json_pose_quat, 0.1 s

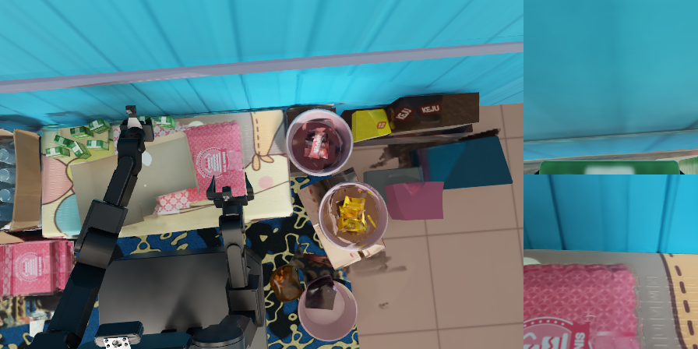R 447 -227 171, 94 1 -34, 2 -100 3, 99. L 680 71 84, 68 -3 -73, -7 -100 -2, 48. Camera 342 -328 1377, 9 0 -100, -8 -100 -1
{"right": {"position": [0.447, -0.227, 0.171], "rotation": [0.006, 0.818, 0.014, 0.575], "gripper": 0.099}, "left": {"position": [0.680, 0.071, 0.084], "rotation": [0.002, 0.929, -0.034, 0.367], "gripper": 0.048}}

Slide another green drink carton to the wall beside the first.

{"left": {"position": [0.677, 0.068, 0.072], "rotation": [0.006, 0.932, -0.033, 0.361], "gripper": 0.042}}
